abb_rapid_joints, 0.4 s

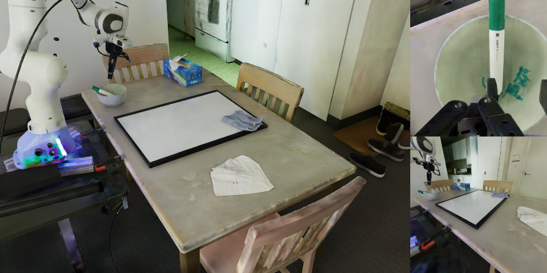R joints 35 14 7 -127 16 130 50, 344 370 149, -29 7 -96, 36 93 -4, 42. Camera -48 -1231 822, 42 72 -55, 86 -51 0
MoveAbsJ [35.3,13.9,6.5,-127.2,16.1,130.5,50.0], vmax, fine, tool0;
g_MoveTo 42.5;

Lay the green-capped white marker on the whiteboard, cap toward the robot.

MoveAbsJ [34.0,11.8,7.8,-129.7,18.9,131.2,47.0], vmax, fine, tool0;
g_MoveTo 42.8;
